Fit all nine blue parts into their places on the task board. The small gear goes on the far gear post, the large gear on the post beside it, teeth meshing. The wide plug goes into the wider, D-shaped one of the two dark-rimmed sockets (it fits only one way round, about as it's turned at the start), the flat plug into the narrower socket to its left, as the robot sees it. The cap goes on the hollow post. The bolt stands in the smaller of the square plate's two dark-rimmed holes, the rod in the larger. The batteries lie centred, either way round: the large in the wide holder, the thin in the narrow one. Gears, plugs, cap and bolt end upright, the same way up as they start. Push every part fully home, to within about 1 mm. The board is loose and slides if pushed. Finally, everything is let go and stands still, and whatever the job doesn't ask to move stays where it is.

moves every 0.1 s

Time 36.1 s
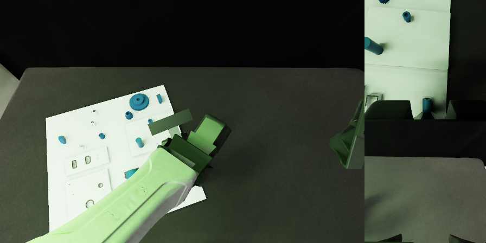C561 R570583284502568573600499498074 L495636289481587545592500540011

L478475491496503498490
L468473487494505497490
L465473486495506497490
L477480488496506498490
L484490487496506498490
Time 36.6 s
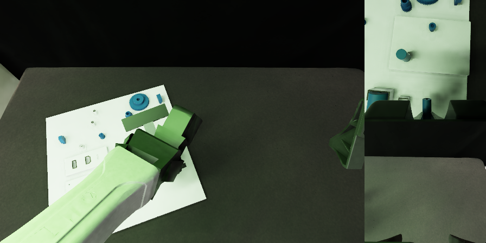C561 R570583284502568573600499498074 L484631286483590540592500539011

L487496487496506498490
L486497487496506498490
L487494493499504498490
L490490498501504497490
L494489499502504497490
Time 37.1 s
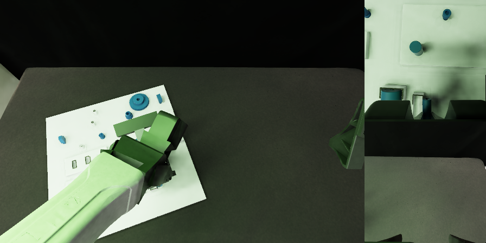C561 R570583284502568573600499498074 L479633282484592535593502535011

L494490499502504497490
L492492498501503498490
L490493497
L490493497
L490493497
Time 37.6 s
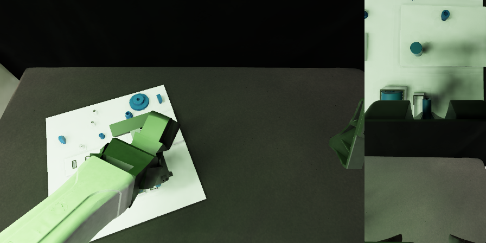C561 R570583284502568573600499498074 L478633282489593536594498533011

L490493497
L491494497
L491494497
L491494497
L492494497
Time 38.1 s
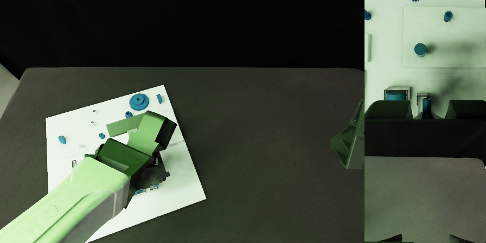C561 R570583284502568573600499498074 L476632281488593536594499533011

L496495498
L501496500
L503497501
L503498501
L503499501
L502498502
L502499502
L502499502
L502499502
L502499502
L502499502
L502499502
L501499501
L502499502
L502499502
L502499502
L501499502
L501499502
L501499502
L500502501
L500504501
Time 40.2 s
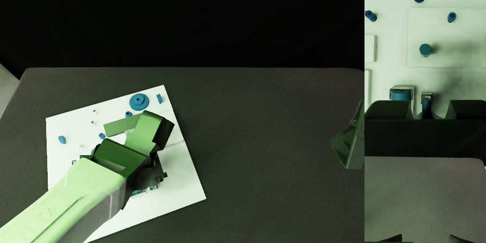C561 R570583284502568573600499498074 L475631281487592536594500533011

L500507500
L499509499
L499510498
L498510495
L497510494
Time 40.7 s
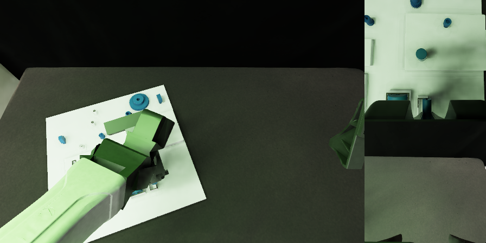C561 R570583284502568573600499498074 L476631283489591539594498533011

L496511493497500501490
L496511492497500501490
L496511492497500501490
L497509493497500501490
L498505496
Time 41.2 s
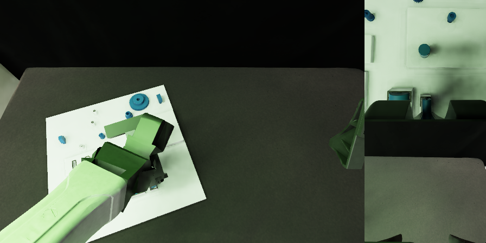C561 R570583284502568573600499498074 L475633281488592537594499533011

L499503499
L499503499
L499503499
L500503499
L500502499
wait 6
L500500501
L500501501
L500501502
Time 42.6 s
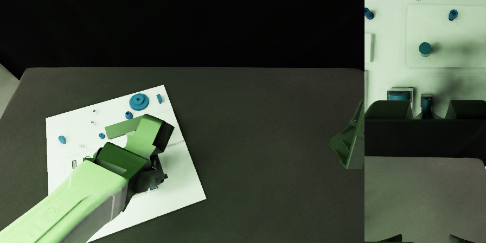C561 R570583284502568573600499498074 L475634281488592536594500533011

L500501503
L500501503502501500490
L500500504504500501490
L500500503507500502490
L500499503510500503490
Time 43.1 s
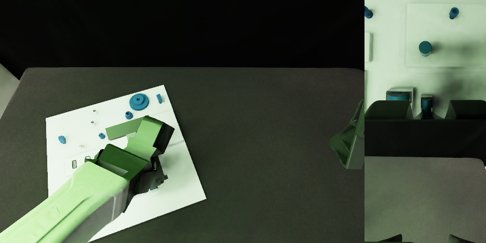C561 R570583284502568573600499498074 L475635281487592538595500532011

L499499503511500504490
L499500502510499504490
L499500502507499502490
L499500502505499501490
L499500502503499501490
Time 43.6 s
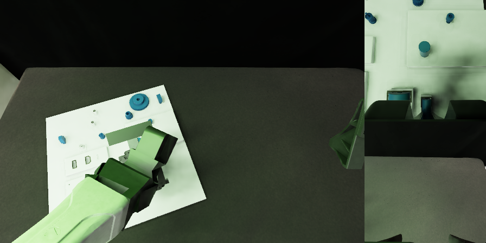C561 R570583284502568573600499498074 L475635281485588545595500532011

L499500502
L499500502
L499500502
L499500502
L499500502
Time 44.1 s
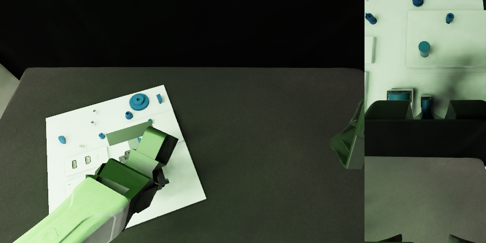C561 R570583284502568573600499498074 L475635281485588545595500531011

L499500502
L499500503
L498500504
L499500504
L499500504
L499500504
L499500504
L499500504
L499500504
L499500504
L499500504
L499499502502499500514
L500498501502499500514
L499489503502499500514
L501479505
L500472509502505498500
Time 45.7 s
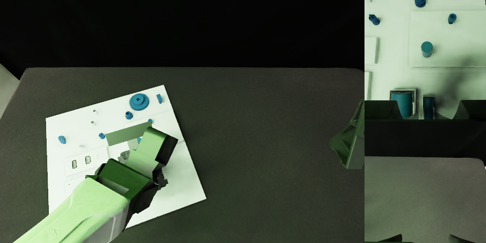C561 R570583284502568573600499498074 L474634281484588545595502531025

L498466513502510498500
L496466518503517498500
L492468520503521499500
L490474522502524500500
L490476526503526500500
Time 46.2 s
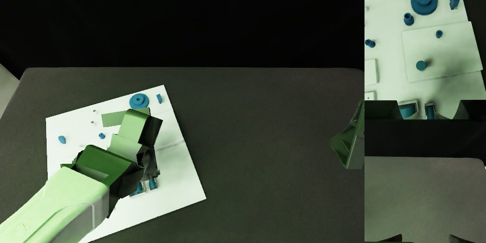C561 R570583284502568573600499498074 L471628287493588547599501514025

L492479529504527499507
L493483528504525499507
L496488523503522500500
L498492519502518500500
L499493517502514500500
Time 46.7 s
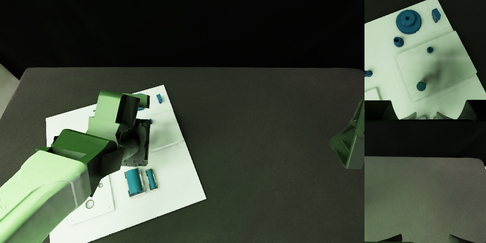C561 R570583284502568573600499498074 L468625294505587549600500490031

L498493517502511499500
L497492517503509499500
L497492516503508499500
L497492516503507499500
L497492516503506499500
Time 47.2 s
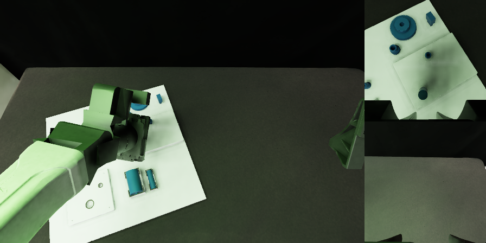C561 R570583284502568573600499498074 L466625297510587548598499481031

L498491513503505499500
L499491510503503500500
L500491509503503500500
L501491508503502500500
L501491508503502499500
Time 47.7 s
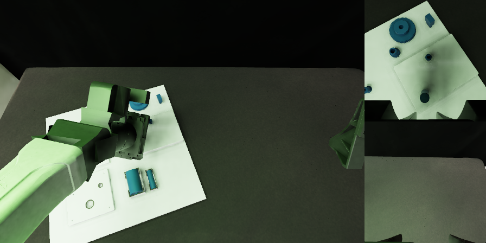C561 R570583284502568573600499498074 L466625298511587548598500479031

L501491508
L501492507
L499495505
L499498502
hold
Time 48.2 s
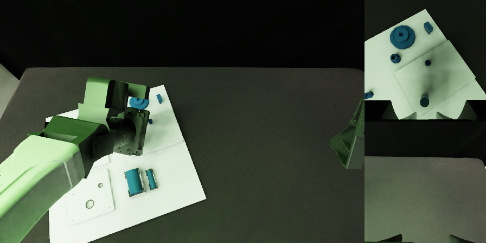C561 R570583284502568573600499498074 L466623300512586550597499477031

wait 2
L500507504
L500513507499499501500
L499517509
L499517509
L499512508
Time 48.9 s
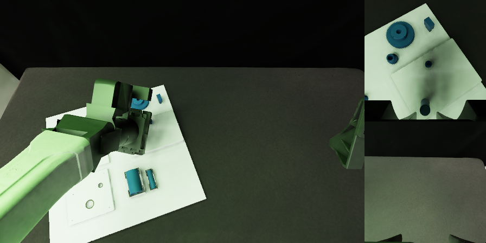C561 R570583284502568573600499498074 L466628302512587548597499477031

L499506508
L499505507
L499506506
L499508506
L499508504
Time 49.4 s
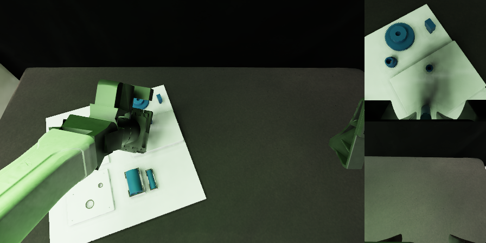C561 R570583284502568573600499498074 L466631304512586549597499478031

L499507503501499501494
L499506502501499501494
L498505501
L498506499
L498506498
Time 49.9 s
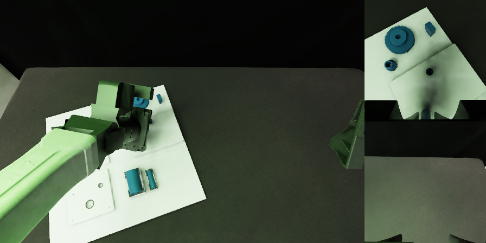C561 R570583284502568573600499498074 L467631306512585551597499478025

L498506497
L498506497
L498506497
L498506496
L498505496
L498505496
L499503497
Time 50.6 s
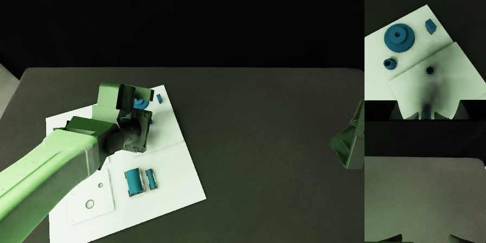C561 R570583284502568573600499498074 L467632305512586550597499478025

L499502499
hold
hold
L500500499499500500476
L501500499499500499476
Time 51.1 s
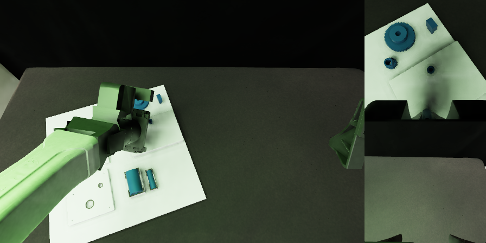C561 R570583284502568573600499498074 L466633305511586550598500478014

L500500499500500500487
L501500499500500500488
L501500499500500500488
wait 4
L500487499
L499474499
L495456494498498500490
L492439488496496500490
L482435473494492500490
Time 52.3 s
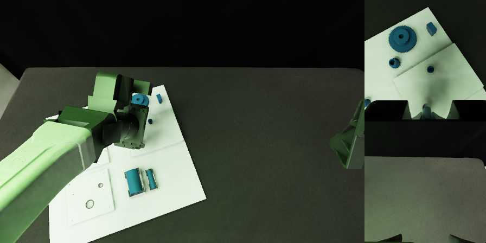C561 R570583284502568573600499498074 L466625304510587548598500479014

L473438460492489500490
L467458452490487500490
L467476450489488500490
L472488454489489500490
L474499454489491500490
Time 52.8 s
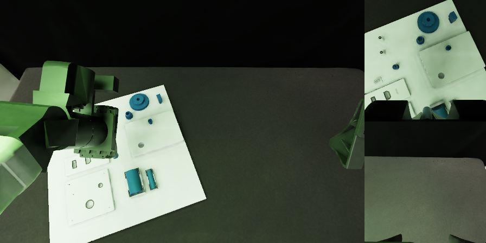C561 R570583284502568573600499498074 L454613290504592540600499493014

L475504455490491500490
L476504458493492500490
L477508462494491500490
L479510468496492500490
L481512473497492500490
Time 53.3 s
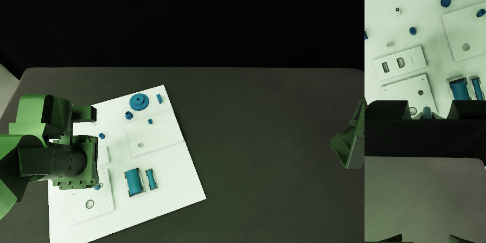C561 R570583284502568573600499498074 L444620274499596527600500504013

L487506483499495500490
L490504492502497500490
L492503498505499500490
L492505498506499500490
L493504499506500500490
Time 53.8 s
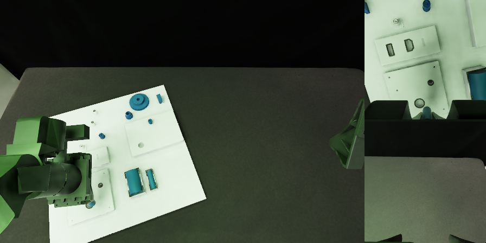C561 R570583284502568573600499498074 L440626267498598522600500510013

L494501502506501500490
L495498505507502500490
L496497505507502500490
L496497505506502499490
L497498504505501499490
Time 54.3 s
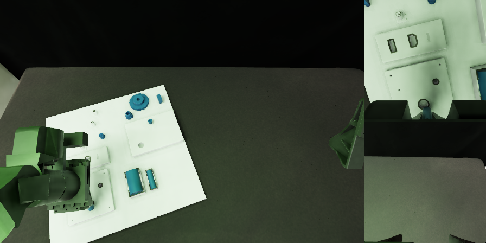C561 R570583284502568573600499498074 L439629266497597523600501510013

L497497504505501499490
L499496504505502499490
L499494505505502499490
L500494505504502499490
L500494505504501499490
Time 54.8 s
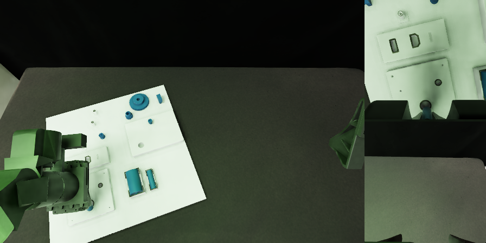C561 R570583284502568573600499498074 L438630266497597524600501510013

L500494505504501499490
L500494505504501499490
L500494504504501499490
L501494503503501500490
L501497502
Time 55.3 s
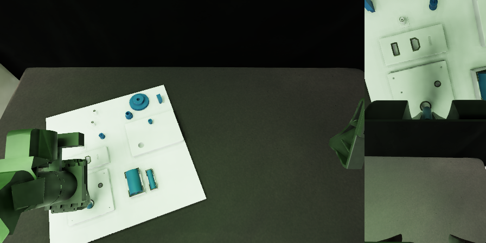C561 R570583284502568573600499498074 L438629267498596528600500509013

hold
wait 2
L499503499
L498506499
L497506499
L498506499
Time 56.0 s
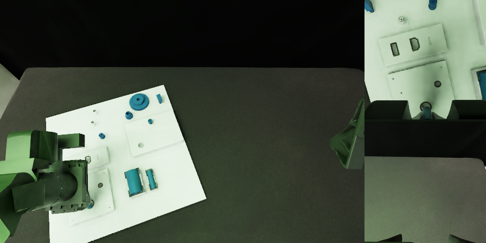C561 R570583284502568573600499498074 L438629267498596528600500508013

L498505500
L498505500
L499504499
L499504499
L499504498
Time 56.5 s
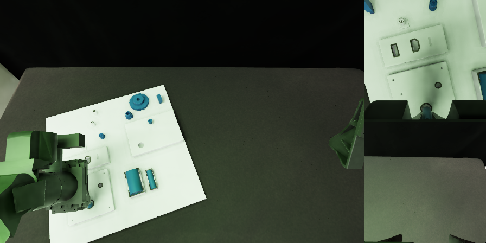C561 R570583284502568573600499498074 L437630267498596529600500508013

L499504498
L499503498
L499503499
L499502499
hold
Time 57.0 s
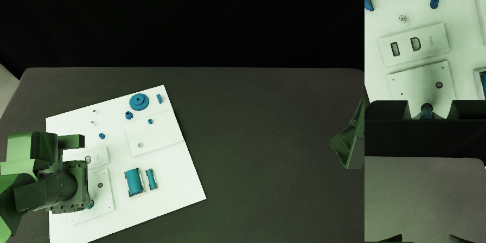C561 R570583284502568573600499498074 L437631267498596528600500509013

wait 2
L500501500
L500501501
L500502501
L500502502
L500502503
L499503504
L499503504
L500503504
L500502501501500500490
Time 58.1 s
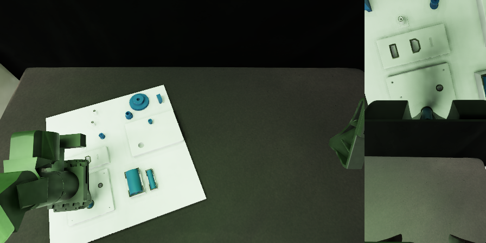C561 R570583284502568573600499498074 L437632267498596528600500508013

L499500502503500500490
L500500501507500501490
L500500500512500502490
L500501498515500502490
L500501498517500502490
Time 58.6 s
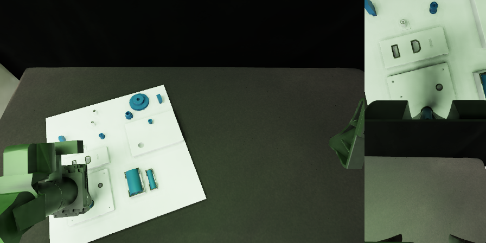C561 R570583284502568573600499498074 L437632267497592539600499508013

L500501497515500502490
L500501497514500502490
L500501498508500501490
L500501499504500501490
hold
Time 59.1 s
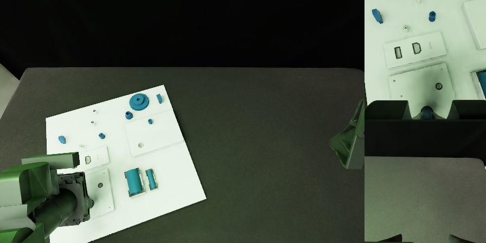C561 R570583284502568573600499498074 L437633266496586551600500508013

L500501498
L500501498
L500501498
L500501498
L500501498
L500501498500500500517
L500500498500500500517
L500489498500500500516
L500476500
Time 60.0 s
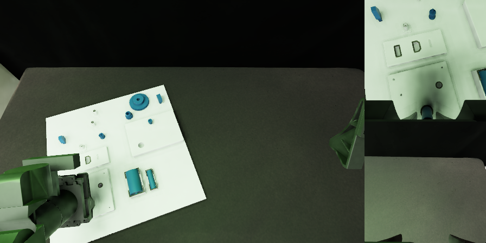C561 R570583284502568573600499498074 L437633265496587550600499508029

L501456503
L503439509
L511434520504504500500
L520439526503508500500
L527463527500509500500
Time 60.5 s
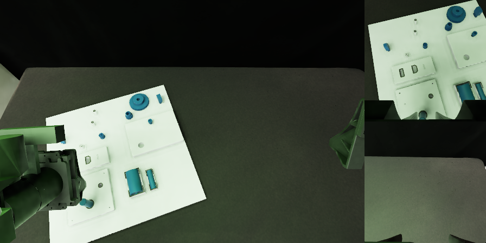C561 R570583284502568573600499498074 L440611275499582557600500503029

L528484528498509499500
L526497527497507499500
L525502529498506499500
L526500536502506499500
L527500540505506499500
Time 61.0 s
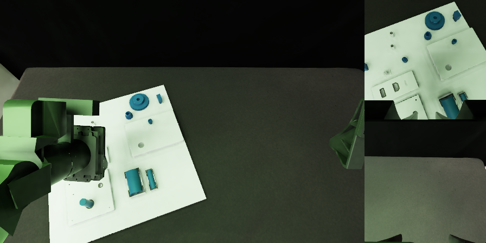C561 R570583284502568573600499498074 L450614285505585552600499491029

L519496532506503499500
L519497534506503499500
L521498538507503499500
L525502546507505499500
L520500535506503499500
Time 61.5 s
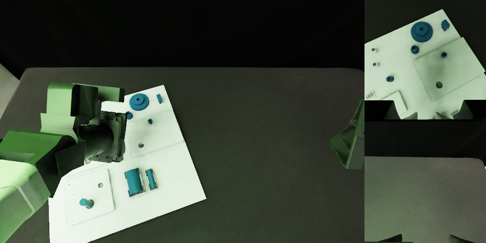C561 R570583284502568573600499498074 L457619296509584553599499484029

L520500535506504499500
L521500537507504498500
L525503542508505498500
L521502535507505499500
L519501529505504499500
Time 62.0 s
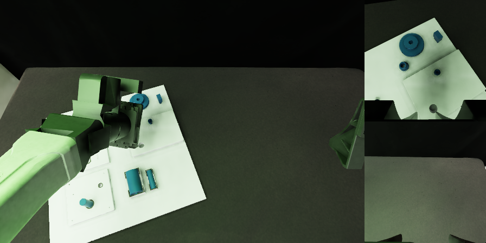C561 R570583284502568573600499498074 L463624306511583554598500480029

L517497528505503499500
L517496528505502499500
L517497524505502499500
L515498520504502499500
L513497517503501499500
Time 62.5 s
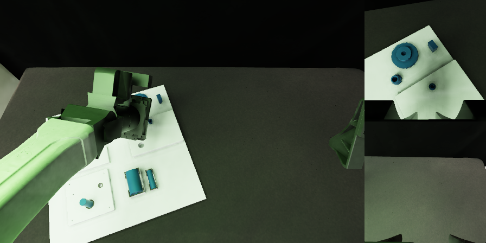C561 R570583284502568573600499498074 L467627312513582556598500478029

L511496517503501499500
L511495516504501499500
L512495516504501499500
L512496515503501499500
L511495514503501499500
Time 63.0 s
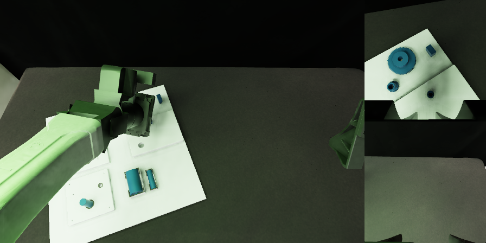C561 R570583284502568573600499498074 L469628316513582556597500477029

L509493511503500499500
L508492509
L508492509
L508492509
L508492508
L507494506
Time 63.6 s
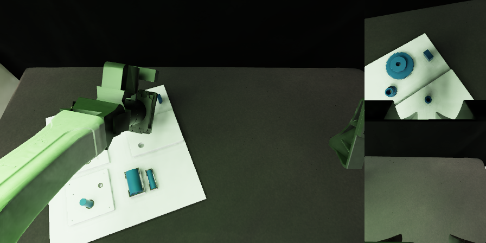C561 R570583284502568573600499498074 L470627317514581557597500476029

L504497503
hold
hold
hold
hold
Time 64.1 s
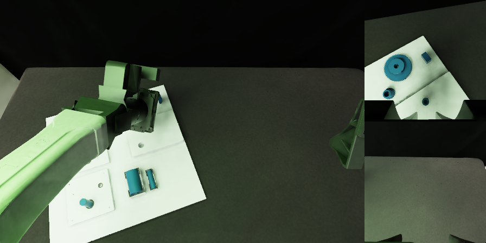C561 R570583284502568573600499498074 L471627318515580558597499477029

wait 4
L500505505
L500508509
L501511511
L501511509
L500507506
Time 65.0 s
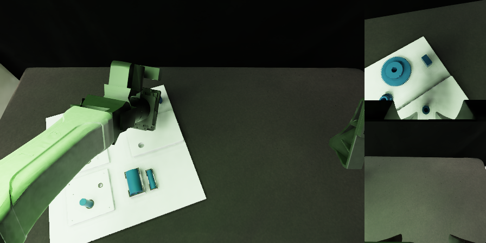C561 R570583284502568573600499498074 L472630321514581557597499477029

L500506505
L500505505
L500507506
L499507504
L499506503501500500494
